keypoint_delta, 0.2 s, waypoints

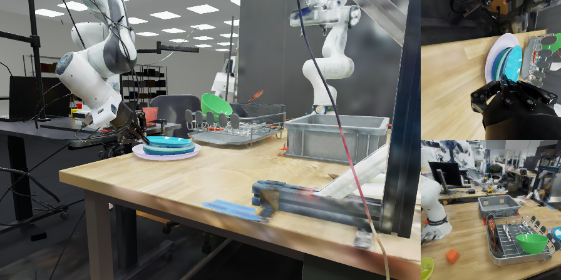R -216 177 971, 48 71 52, 50 -71 50, 2. Camera 237, 0 18 98, 100 0 0

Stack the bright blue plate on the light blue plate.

R505502499498509490510490503
